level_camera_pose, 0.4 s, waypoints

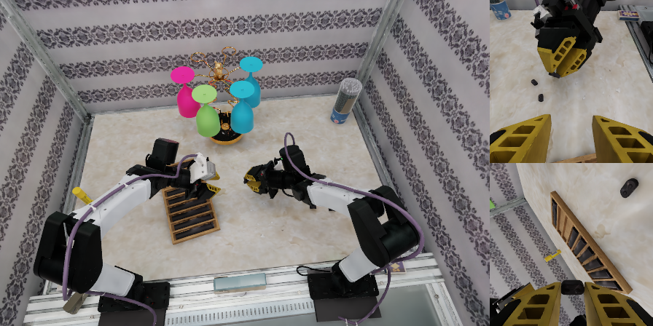R 8 814 443, -82 50 28, 31 80 -51, 18. L -89 766 403, 85 51 11, 13 0 -99, 34. Camera 933, 0 85 53, 100 0 0
R502703361418550528531580449018 L478692351585551511513500401034

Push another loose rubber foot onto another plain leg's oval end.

R497694351401508510507599490012 L486694351586551505506499400035
